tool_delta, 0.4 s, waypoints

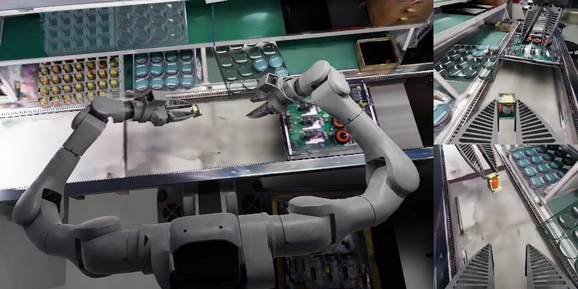R 111 1096 510, -53 84 11, 25 3 97, 56. L -117 1114 513, 76 58 28, 35 -1 -94, 28. Camera 1252, -2 95 32, 100 2 0

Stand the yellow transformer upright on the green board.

R550480511508502483499 L531522524484501514493
